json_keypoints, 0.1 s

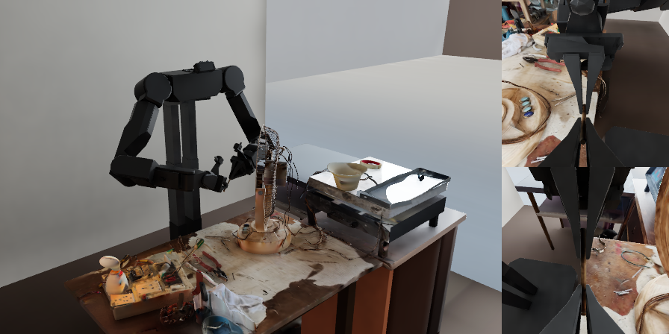R 313 -69 172, -16 86 -48, 98 18 0, 4. L 305 -28 199, 17 -89 -43, -98 -18 0, 5. Camera 1717 -1164 904, -70 62 -34, 66 75 0
{"right": {"points": [332.0, -172.2, 229.8, 300.5, -71.0, 172.1, 324.5, -66.5, 172.0]}, "left": {"points": [285.1, 78.9, 249.6, 292.7, -30.1, 198.5, 317.0, -25.6, 198.6]}}

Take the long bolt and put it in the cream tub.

{"right": {"points": [331.6, -172.1, 229.9, 290.4, -72.7, 172.3, 333.9, -64.6, 172.1]}, "left": {"points": [284.5, 79.1, 249.8, 295.0, -29.3, 198.7, 314.7, -25.6, 198.7]}}
